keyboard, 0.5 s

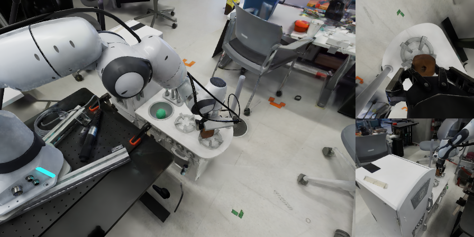R 163 844 591, -1 100 0, -98 0 -21, 64. Camera 900, 0 78 62, 100 0 0

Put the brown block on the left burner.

> a7 r42 w5 x41
